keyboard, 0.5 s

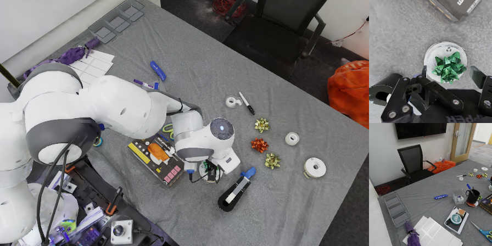R 104 984 308, 0 100 -1, 12 1 99, 82. Camera 1052, 0 89 45, 100 0 0

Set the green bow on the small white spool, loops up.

> d1 r2 z4
